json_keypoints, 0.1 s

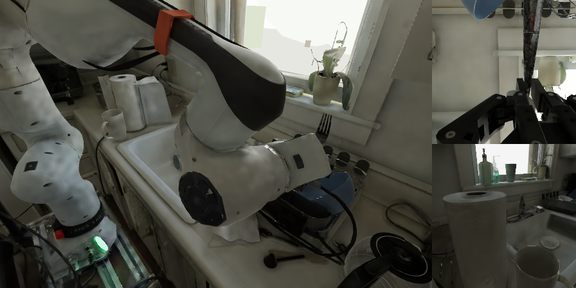R 436 -458 306, 97 0 -25, 1 100 2, 10. Camera 4 -594 577, 58 61 -54, 73 -69 -1
{"arm": {"points": [319.8, -457.6, 336.0, 435.7, -472.9, 305.2, 436.0, -442.8, 305.9]}}

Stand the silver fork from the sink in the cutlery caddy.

{"arm": {"points": [320.9, -464.3, 334.4, 437.1, -477.4, 305.5, 437.6, -457.1, 305.5]}}
